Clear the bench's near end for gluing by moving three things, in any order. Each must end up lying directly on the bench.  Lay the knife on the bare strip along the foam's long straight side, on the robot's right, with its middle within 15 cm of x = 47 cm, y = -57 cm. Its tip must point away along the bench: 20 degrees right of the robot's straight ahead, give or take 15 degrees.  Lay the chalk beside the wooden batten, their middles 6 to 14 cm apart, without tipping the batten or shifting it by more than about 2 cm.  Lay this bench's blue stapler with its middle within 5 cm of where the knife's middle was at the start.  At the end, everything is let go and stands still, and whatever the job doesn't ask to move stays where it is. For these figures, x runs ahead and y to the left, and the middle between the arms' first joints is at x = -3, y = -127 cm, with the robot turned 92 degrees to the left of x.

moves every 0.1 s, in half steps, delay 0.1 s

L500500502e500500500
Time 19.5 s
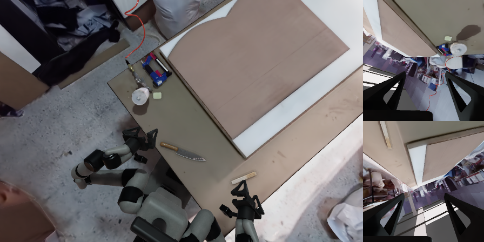C580 R570689213541562567439463571089e560718117 L465689275540563566410540517089e385719221

L499496506499498498500e501500502
L495492511498496493500e501502504
L493488519494496490500e502502509
L489482528493494486500e503502511
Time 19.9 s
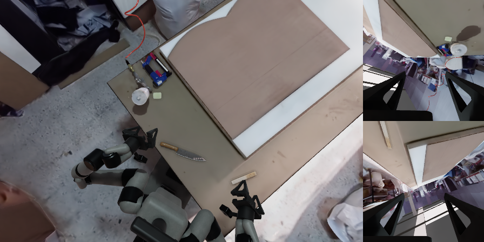C580 R570689213541562567439463571089e560718117 L465688275541564565410542516090e386719222

L485476533492490483500e504502516
L484474539492490482500e506504516
L480472545491490479500e507504520
L479472548488488476500e507504520
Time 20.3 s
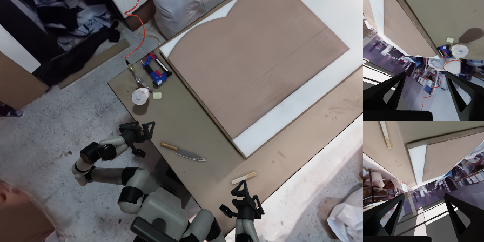C580 R570689213541562567439463571089e560718117 L463685282545563563415552509090e386719225

L478472552486486474500e509502523
L479472559486486474500e510502527
L478474562484488473500e511502530
L477474564483488471500e512500532
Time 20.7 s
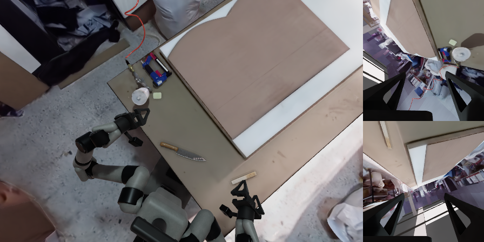C580 R570689213541562567439463571089e560718117 L459681293551563559425566495090e388719230

L479478567479486470500e514500533
L482484570476486471500e516498535
L486488573476488473500e517494537
L489492574476488473500e519494538
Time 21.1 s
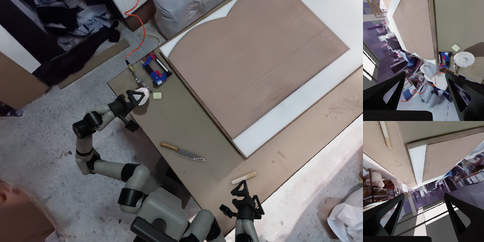C580 R570689213541562567439463571089e560718117 L455679307558562553440576477090e391719237

L496496573474488473500e521492538
L504502571472488474500e523490539
L511508571471488478500e525486539
L520512569470490480500e527484540
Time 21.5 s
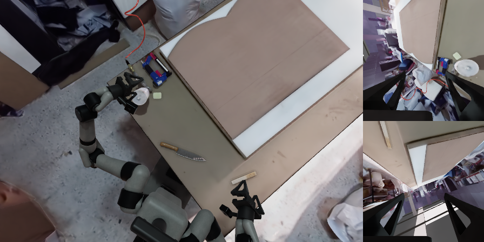C580 R570689213541562567439463571089e560718117 L456682322565562544456578455090e395717244

L527516565470490482500e529480540
L535522558469490486500e529478538
L544526553469492490500e532474537
L550530548469492494500e532470537
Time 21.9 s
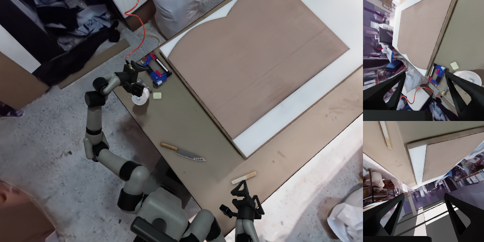C580 R570689213541562567439463571089e560718117 L462689335569565532466568435090e401714252

L554532541469492498500e534468536
L556534533471492501500e535466532
L560536526472492505500e534464529
L559540519475492510500e535462525
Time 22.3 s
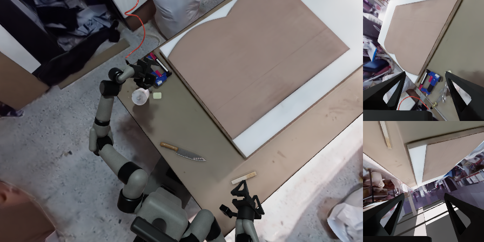C580 R570689213541562567439463571089e560718117 L475702343567572517470547417090e408707259

L557538510476492512500e533460523
L550538505480492515500e532458519
L543540501482490520500e533456517
L537540499484490523500e531456514
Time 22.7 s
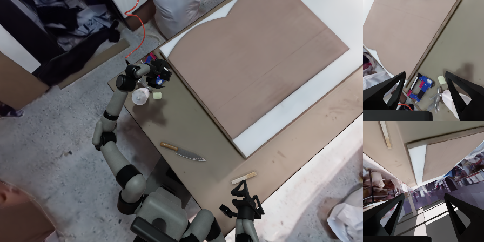C580 R570689213541562567439463571089e560718117 L485714343557582506470527409090e414699263

L530536497488490524500e532454510
L520532495491488527500e529454507
L510530494493488527500e528456503
L499526496497488528500e527456501
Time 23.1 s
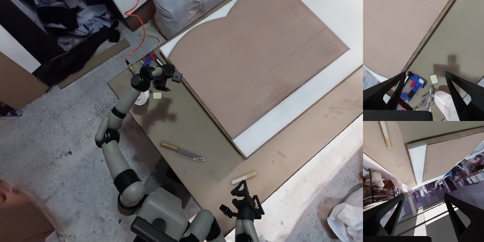C580 R570689213541562567439463571089e560718117 L489723341542591501472514405090e420692264

L490524498499486529500e525458498
L484516500503486530500e523458498
L477510502505486530500e522460495
L472504503505488528500e520462493
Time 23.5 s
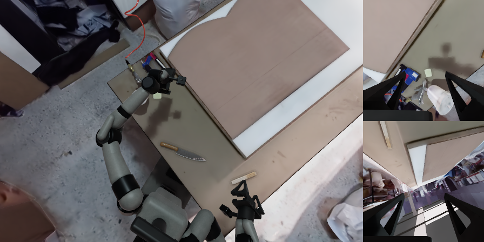C580 R570689213541562567439463571089e560718117 L486730340521598501478505403090e424684264

L467500506508488527500e518464492
L463496507508488525500e515466491
L463492507511488523500e513470491
L463488509511488521500e513472491
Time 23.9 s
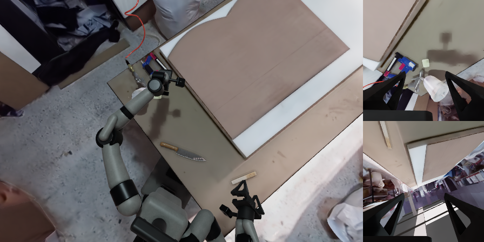C580 R570689213541562567439463571089e560718117 L478733340502600504485505401090e428678263

L466486510512490519500e512476493
L470484511510490517500e510480492
L475484508509492515500e510482494
L478486507507494512500e508486494
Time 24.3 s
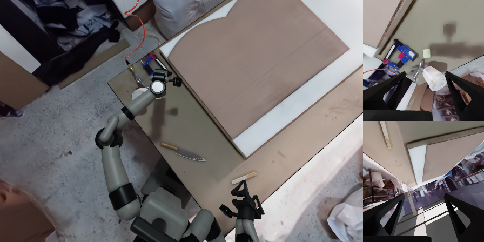C580 R570689213541562567439463571089e560718117 L471732341489599509491508401090e429674261

L484488504506496508500e505488495
L491490504505498505500e503492497
L497492503e502498499
L501496502
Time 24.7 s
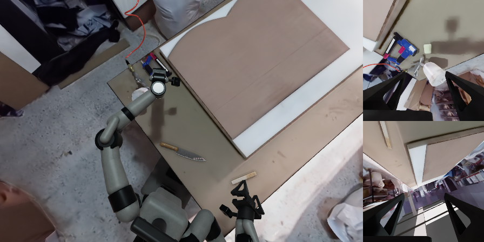C580 R570689213541562567439463571089e560718117 L468731342484598512493511401090e430672261

L501496502
hold
hold
hold
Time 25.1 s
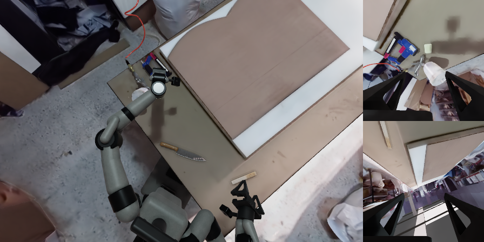C580 R570689213541562567439463571089e560718117 L468730342483598512493511401090e430672261

hold
Re500500500
R504498501503500505500e500502500
R510494501506502510500e501504502
R514488503509502515500e503508505
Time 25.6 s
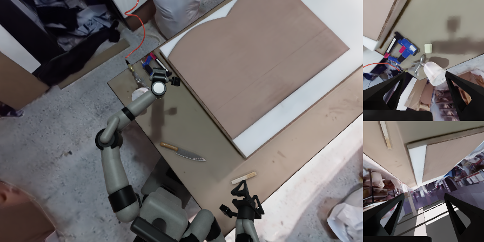C580 R571690213540563567440463571089e560719117 L468730342483598512493511401090e430672261

R518480501514504518500e503510505
R522476502519506523500e500514506
R526476503520506528500e502516507
R532472502523504531500e503518511
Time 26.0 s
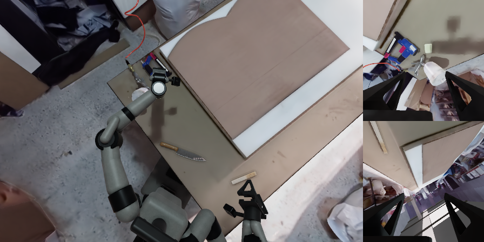C580 R575687214534562571449449569089e561721118 L468730342483598512493511401090e430672261

R537468501526504534500e505520514
R541466502527506538500e506522516
R543464503531506541500e507522520
R548464504532504543500e509526523
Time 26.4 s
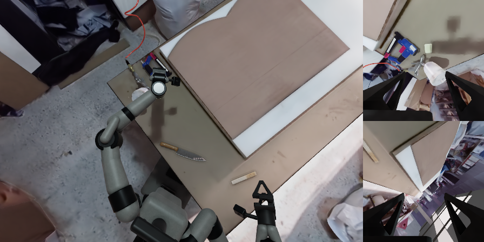C580 R583682215520556581470425559089e562725121 L468730342483598512493511401090e430672261

R552464505533504548500e510526527
R556466508535502550500e512526532
R557468512536500553500e511528538
R560472515535498556500e512528542
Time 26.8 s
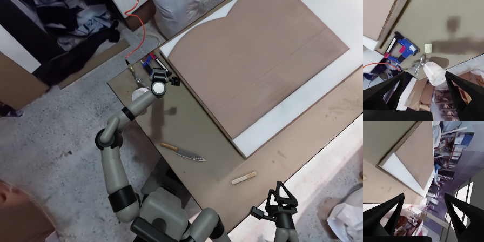C580 R594677217504541591501409541089e564730128 L468730342483598513493511401090e430672261

R558474523535496556500e514526549
R556478533533494558500e515526555
R549484543530492561500e515522562
R541486556528488561500e514518566
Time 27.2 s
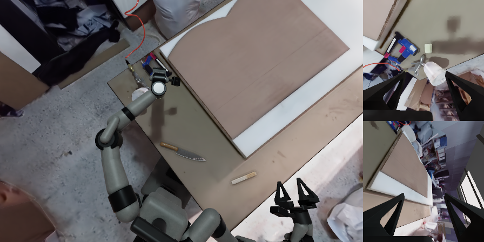C580 R604675224489523597534410525089e567735136 L468730342483598513493511401090e430672261

R531490572526484560500e515514572
R521494588520482561500e515510578
R503494602516478560500e514504584
R481490615510474558500e513496588
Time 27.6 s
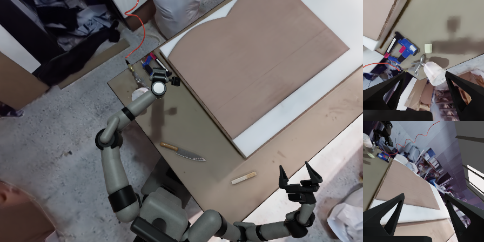C580 R609676240473501596568430520089e570737151 L468730342483598513493511401090e430672261

R457490627505468555500e510490591
R430488637498464549500e507482595
R402486640492462546500e502476596
R374484639486460540500e496470596
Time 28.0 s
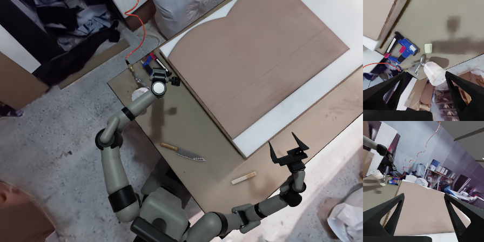C580 R598677267453488588583460539089e571735168 L468730342483598513493511401090e430672261

R345484636479458532500e492462595
R317486625476458523500e488454594
R295490607471456515500e483450591
R280498586467456506500e478444587
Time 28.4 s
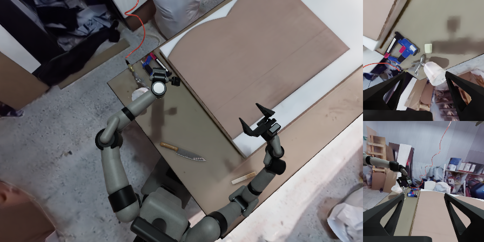C580 R565678294432491572573487567089e569728187 L468730342483598513493511401090e430672261

R269510563466458497500e473440582
R263524538464460489500e466438576
R268542513462462480500e461436571
R277558491462464472500e456434565
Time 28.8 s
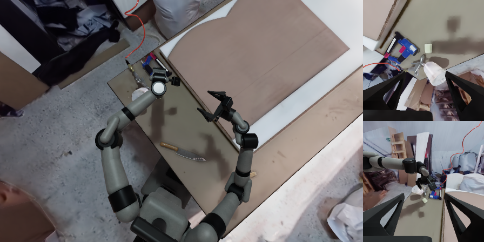C580 R518684305413510549550506587089e564717202 L468730342483598513493511401090e430672261

R294572468463468466500e454434558
R316586451465472458500e452434552
R344600439469474453500e449436545
R373608430472478449500e447440538
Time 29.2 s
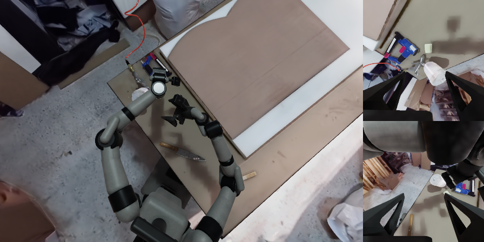C580 R477702298412543521533520592089e555704213 L468730342483598513493511401090e430672261

R403614426475482446500e446444532
R434616425479484443500e446446527
R461612428482486442500e447450522
R484606432486488443500e448454518
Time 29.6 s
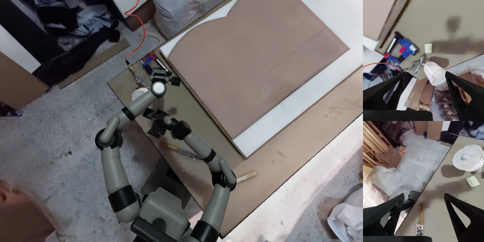C580 R459730280439579497529526592089e543693220 L468730342483598513493511401090e430672261

R507596440490490444500e451458512
R524586446494494445500e454462509
R538574456497496448500e457466508
R543562461498494452500e460470504
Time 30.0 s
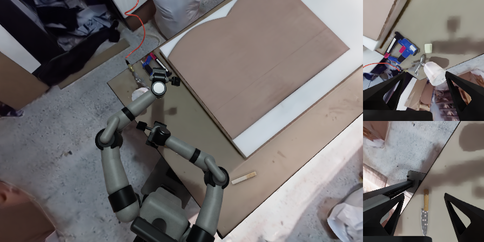C580 R462747269469594490533521592089e535686222 L468730342483598513493511401090e430672261

R549550471499496454500e462474503
R551540478500496459500e467478502
R548530483501498465500e471480501
R542522488502498469500e475484500
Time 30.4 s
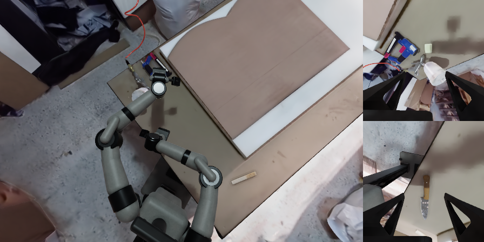C580 R472757262499599487534512593089e528681223 L468730342483598513493511401090e430672261

R535514492502498476500e480488499
R524508496502498484500e485492500
R516504500502500490500e492494500
R508502502e496498501
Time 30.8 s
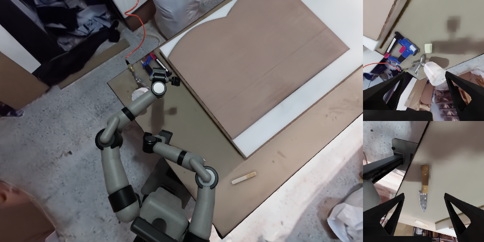C580 R478760261513598488535507594089e525679223 L468730342483598513493511401090e430672261

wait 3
R504500501
hold
hold
R502522499498500493460
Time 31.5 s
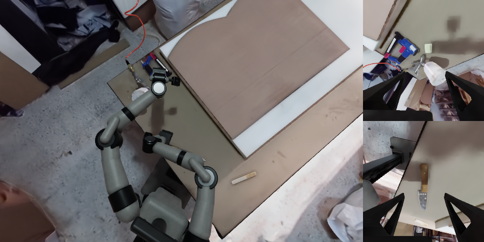C580 R478760261514598488535506594089e524679223 L468730342483598513493511401090e430672261

R502544499495500486460
R499556498496498484473
R491558494495498488494
R491550494496498493500e452506502
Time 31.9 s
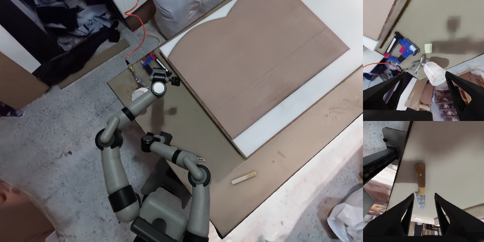C580 R481770261526596487536503593046e517681224 L468730342483598513493511401090e430672261

R493540494e463498499
R495526503
R498524501
R499524498
